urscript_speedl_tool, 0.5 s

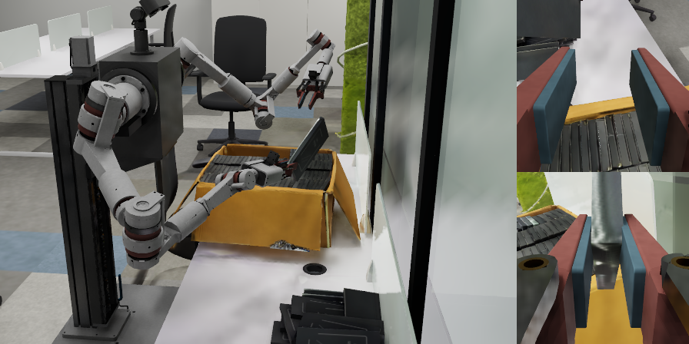R 93 575 1634, 56 14 81, 80 17 -58, 13. L 155 468 1929, -33 45 -83, -93 1 37, 28. Camera 919, 0 34 94, 100 0 0

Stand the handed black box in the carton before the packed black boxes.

speedl(in_tool([0.115, -0.086, 0.056, 0.30, 0.05, -0.47]), a=5) # right
rq_move(235) # right
speedl(in_tool([0.140, -0.064, 0.052, -0.08, 0.38, 0.15]), a=5) # left
rq_move(138) # left
